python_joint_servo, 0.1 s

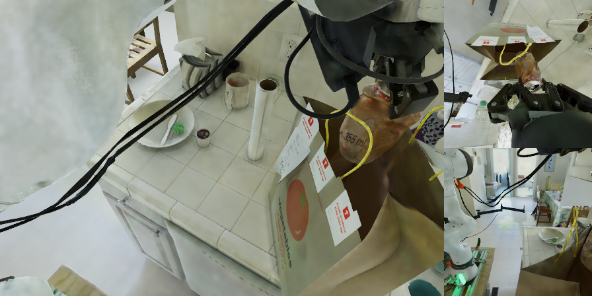R joints -31 -3 0 -83 -2 101 27, 515 -313 468, 28 -23 -93, 82 57 11, 49. Camera 115 -264 762, 54 30 -78, 49 -87 0
arm.servo_j([-0.542, -0.058, 0.008, -1.453, -0.039, 1.756, 0.467])
arm.gripper.move(0.049)

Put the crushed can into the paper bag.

arm.servo_j([-0.553, -0.006, -0.008, -1.479, -0.006, 1.776, 0.416])
arm.gripper.move(0.009)
